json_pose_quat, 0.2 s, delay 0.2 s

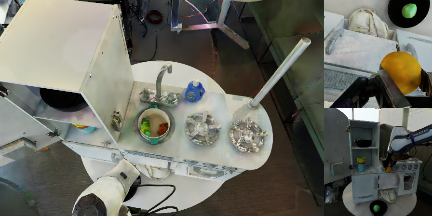R 596 124 436, 36 -2 -93, -5 100 -4, 49. Camera 479 -10 1210, 45 0 -89, 0 -100 0
{"arm": {"position": [0.596, 0.124, 0.436], "rotation": [0.185, -0.027, 0.982, -0.014], "gripper": 0.049}}

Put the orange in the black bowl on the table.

{"arm": {"position": [0.585, 0.140, 0.378], "rotation": [0.178, -0.048, 0.983, 0.007], "gripper": 0.008}}
